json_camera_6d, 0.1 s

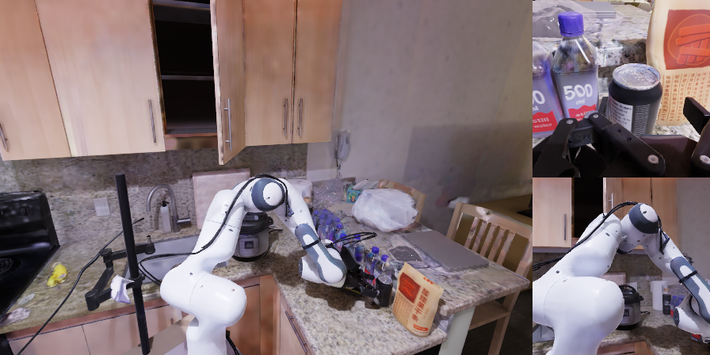R 468 448 1044, 96 26 9, 2 27 -96, 85. Camera 836, 0 -96 -29
{"arm": {"position": [0.468, 0.448, 1.044], "rotation": [0.272, -0.928, -0.255, 0.022, 0.271, -0.962], "gripper": 0.085}}

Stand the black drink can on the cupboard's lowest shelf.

{"arm": {"position": [0.497, 0.467, 1.062], "rotation": [0.281, -0.920, -0.274, 0.029, 0.293, -0.956], "gripper": 0.085}}
